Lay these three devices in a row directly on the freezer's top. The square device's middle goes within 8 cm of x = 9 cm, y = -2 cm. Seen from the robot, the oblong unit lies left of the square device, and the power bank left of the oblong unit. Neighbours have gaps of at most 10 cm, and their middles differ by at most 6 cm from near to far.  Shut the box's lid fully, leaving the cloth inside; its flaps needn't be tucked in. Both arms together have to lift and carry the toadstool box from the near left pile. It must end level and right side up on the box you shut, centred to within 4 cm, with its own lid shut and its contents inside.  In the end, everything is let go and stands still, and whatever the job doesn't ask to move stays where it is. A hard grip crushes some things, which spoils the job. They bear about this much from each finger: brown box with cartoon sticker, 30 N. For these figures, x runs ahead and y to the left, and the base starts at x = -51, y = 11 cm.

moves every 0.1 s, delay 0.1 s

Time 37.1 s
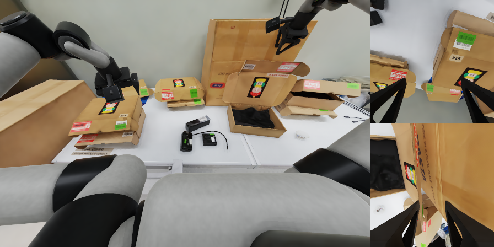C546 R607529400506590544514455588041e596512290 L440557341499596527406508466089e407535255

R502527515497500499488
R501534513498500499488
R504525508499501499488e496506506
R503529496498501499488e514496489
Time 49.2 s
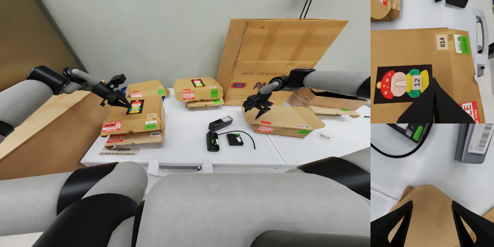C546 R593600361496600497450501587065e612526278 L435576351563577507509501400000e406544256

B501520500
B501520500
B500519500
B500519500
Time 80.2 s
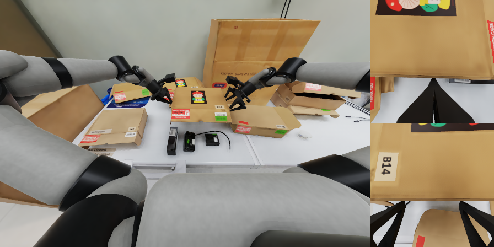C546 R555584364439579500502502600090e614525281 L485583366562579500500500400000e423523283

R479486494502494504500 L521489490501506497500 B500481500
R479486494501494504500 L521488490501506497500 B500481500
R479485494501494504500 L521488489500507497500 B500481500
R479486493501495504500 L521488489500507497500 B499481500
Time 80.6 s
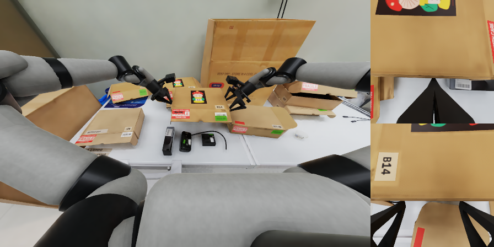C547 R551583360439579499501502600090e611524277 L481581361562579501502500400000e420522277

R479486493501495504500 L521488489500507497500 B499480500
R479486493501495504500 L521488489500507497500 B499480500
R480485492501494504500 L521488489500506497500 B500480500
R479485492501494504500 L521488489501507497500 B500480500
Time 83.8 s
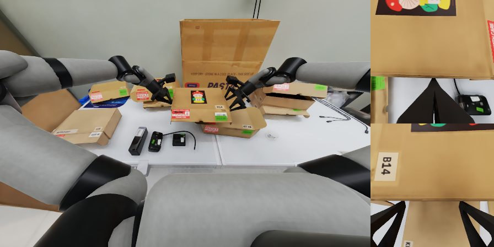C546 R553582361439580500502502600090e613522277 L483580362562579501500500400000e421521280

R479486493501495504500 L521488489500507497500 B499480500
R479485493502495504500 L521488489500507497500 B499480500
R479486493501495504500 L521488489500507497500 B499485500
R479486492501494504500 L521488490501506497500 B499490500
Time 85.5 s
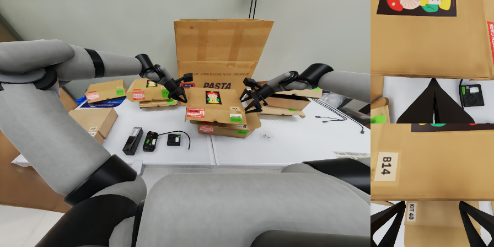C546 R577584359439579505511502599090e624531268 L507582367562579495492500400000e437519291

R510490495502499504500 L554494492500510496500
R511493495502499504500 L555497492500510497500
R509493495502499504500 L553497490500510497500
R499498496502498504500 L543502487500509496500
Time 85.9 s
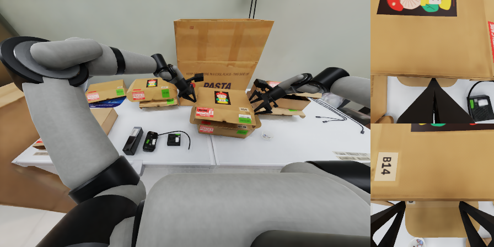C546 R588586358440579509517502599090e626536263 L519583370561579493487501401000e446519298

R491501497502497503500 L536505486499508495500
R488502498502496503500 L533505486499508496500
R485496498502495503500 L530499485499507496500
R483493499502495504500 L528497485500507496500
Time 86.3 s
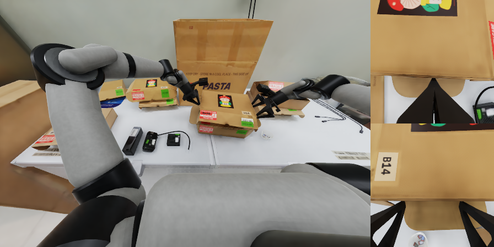C546 R589592358440579510520503598090e622539262 L521589372560579490484500401000e446522303

R482493499503495503500 L526497486500507495500
R481495499503495503500 L526499485500507495500
R481496498502495503500 L525498485500507496500
R481495499502495504500 L526498484500507496500
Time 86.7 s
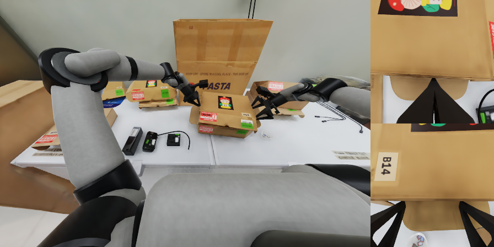C546 R589594358440579511520502598090e622540262 L521592372561579491484501401000e446524304

R481494499502495503500 L527497485500507496500
R481493499502495503500 L527496485500507496500
R480492498502495504500 L526493484499507496500
R480491498501494504500 L526491483499507496500
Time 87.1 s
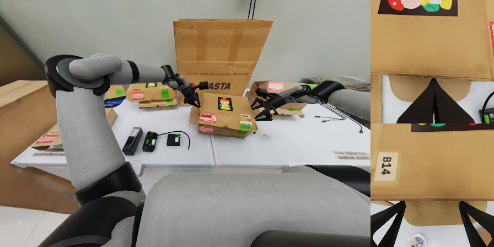C546 R590596358440579511521502598090e622541262 L521594373561579492484502401000e446526304

R480491498501494504500 L526492483499507496500
R480491497501495503500 L526492483499507496500
R480491497501495504500 L525491483499507496500
R480491496501495504500 L525491483499507496500
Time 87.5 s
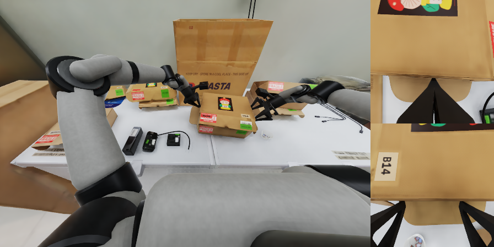C546 R593596357440579511520501598090e626540262 L525593371561579492485502401000e450526302

R480491497501495504500 L525491482499507497500
R480491497501495504500 L525491482499507496500
R480491497501495503500 L525492482499507496500
R480491497501495503500 L525492482499507496500
R480491496501495504500 L525491483499507496500
R480491496501495504500 L525491483499507496500
R485491496501495503500 L520492483499507496540
R489491495501494503500 L515491484499507496540
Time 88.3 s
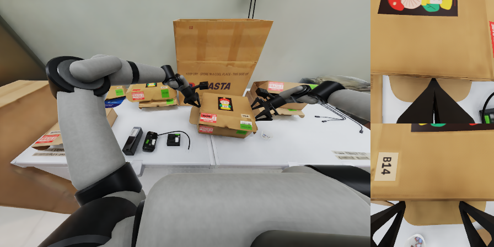C546 R593596357440579511520501598090e626540262 L525593371561579493485502401003e450526302

R500500500500500500500 L500500500500500500540 B500500500
R500500500500500500500 L500500500500500500540
L502499500500500500540
R498497500 L502500497499501500537
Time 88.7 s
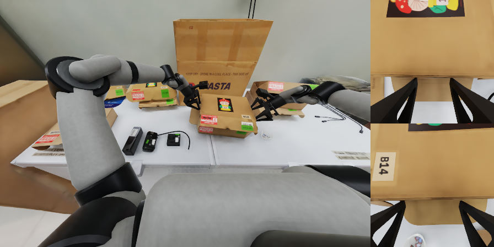C546 R593596357440579510518501598090e627540262 L525593372561579493485503401061e450526302

R498497500 L502500497499501500521
R498497500 L502500497500501500508
R499497500 L502500497
R499498500 L502500497
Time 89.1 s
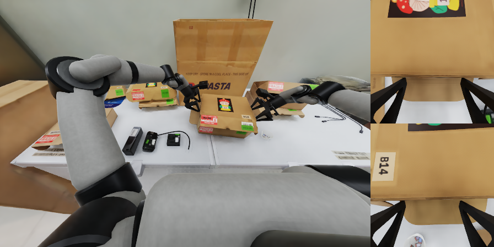C546 R593596357440579511518501598090e627540261 L525593372562579493485503401088e450526302

L502500497
R505498499 L495500499
R512498497 L489500501
R518496496 L482497503
R524494496 L475493506
R522478494 L475476505
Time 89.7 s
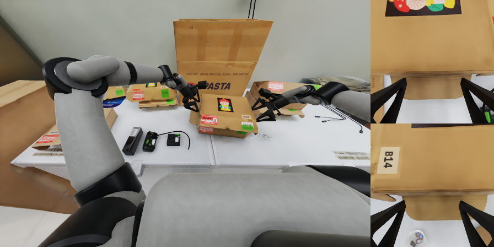C546 R597595356439579510517501599090e627542260 L522592371562578491483503401088e448526301

R519463492 L478462502e489476488
R514449489 L483448496e488469483
R510446485 L487443491
R505454476 L492448480
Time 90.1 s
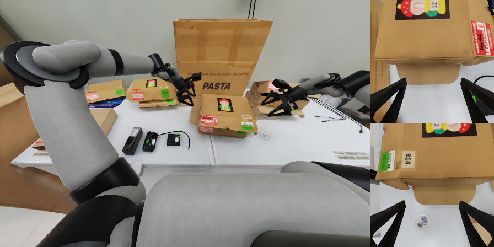C546 R603580352439579510517501599090e628545255 L515580370561579491483502401088e444519296

R504461471 L496453474
R502478481 L497471483
R503494494 L497485497
R502502499 L497495502
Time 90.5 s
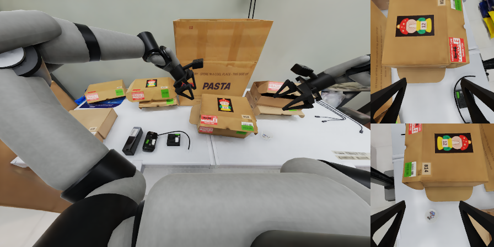C546 R604566344439578512517499599090e628550250 L515566362561579492483504402088e439512289

R502503499 L497498502
R502503499 L497498502
R502502499 L497498502
L498497502
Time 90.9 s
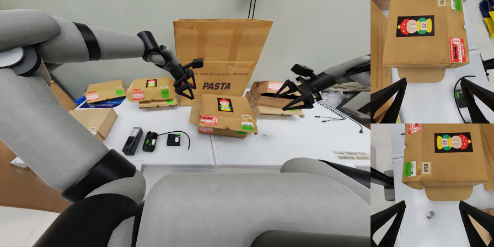C546 R604567344439579512517499598090e628550250 L515566362561579492483503402088e439512289

L498497502
L498498501
hold
hold
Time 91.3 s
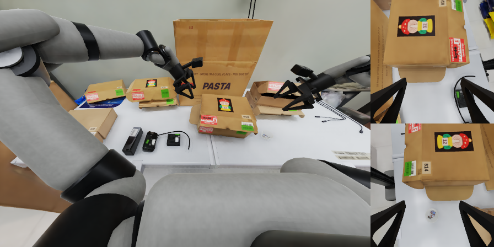C546 R604567344439579511518500598090e628550250 L514565362562578493484503401088e438512289

hold
hold
hold
hold
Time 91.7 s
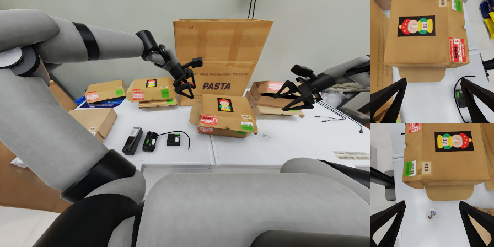C546 R604567344439579511518500598090e628550250 L514565362562578493484503401088e438512289

hold
hold
hold
hold
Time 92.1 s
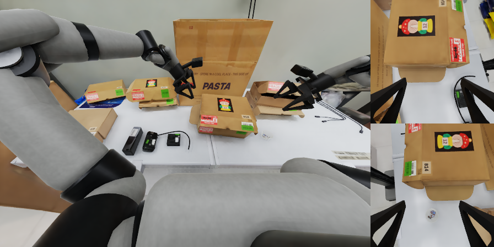C546 R604567344439579511518500598090e628550250 L514565362562578493484503401088e438512289

hold
hold
hold
hold
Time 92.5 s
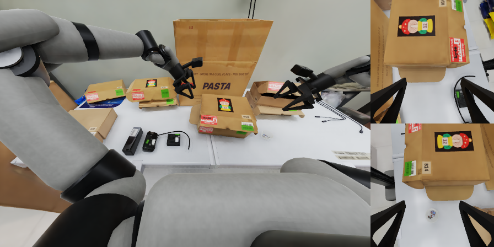C546 R604567344439579511518500598090e628550250 L514565362562578493484503401088e438512289

done
